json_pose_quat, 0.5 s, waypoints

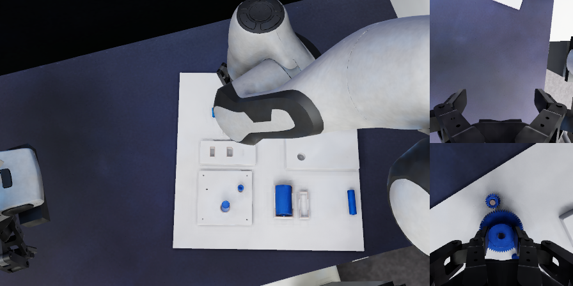R 503 -149 54, 0 0 -100, -74 -67 0, 32. L 325 256 304, -3 -1 -100, -100 -1 3, 85. Camera 166 19 990, 27 -8 -96, -28 -96 0
{"right": {"position": [0.503, -0.149, 0.054], "rotation": [0.001, 0.915, -0.404, -0.001], "gripper": 0.032}, "left": {"position": [0.325, 0.256, 0.304], "rotation": [0.015, 0.712, -0.702, -0.006], "gripper": 0.085}}

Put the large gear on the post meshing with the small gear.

{"right": {"position": [0.505, -0.149, 0.053], "rotation": [0.000, 0.915, -0.405, -0.001], "gripper": 0.000}}
